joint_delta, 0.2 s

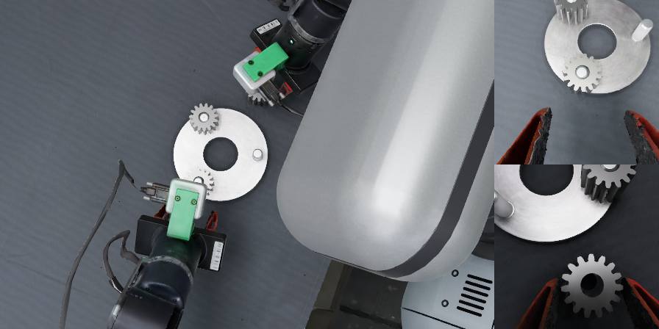R joints -3 127 -37 -64 -64 36, 269 -144 30, 27 43 -86, 85 -53 1, 42. L joints -10 136 -44 41 56 -13, 290 69 75, 9 -58 -81, -99 -15 0, 51. Camera 189 119 960, 6 -16 -99, -93 -36 0

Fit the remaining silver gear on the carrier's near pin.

R547488547527480518488 L500500500500500500501
